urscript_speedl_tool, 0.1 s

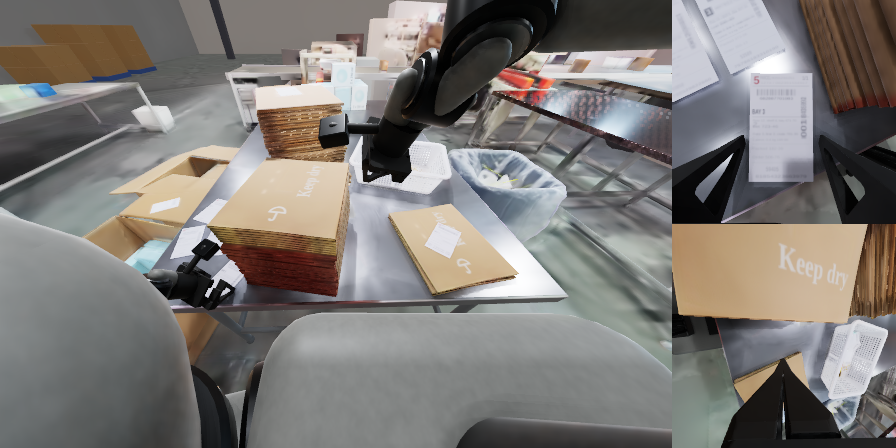R 64 205 323, -21 91 36, 4 -35 93, 0. L -321 486 238, 20 87 45, 91 0 -41, 88. Base. Camera 499, 0 72 69, 100 0 0

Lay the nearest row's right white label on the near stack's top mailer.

speedl(in_tool([0.000, 0.000, 0.000, 0.00, 0.00, 0.00]), a=5) # right
rq_move(255) # right
speedl(in_tool([0.004, 0.001, 0.002, 0.00, 0.00, 0.00]), a=5) # left
rq_move(54) # left
set_base([0.000, 0.000, 0.00])
